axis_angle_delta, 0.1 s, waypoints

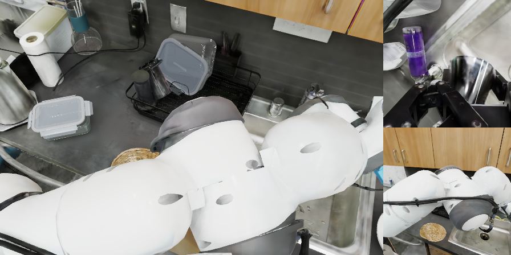R 612 -572 288, 37 -21 -91, -62 67 -41, 55. Camera 28 -276 1016, 54 22 -82, 37 -93 0

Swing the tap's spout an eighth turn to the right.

position: 1.1 -0.6 -0.1; rotation: -0.08 0.21 0.97 2.1; gripper: 8.0
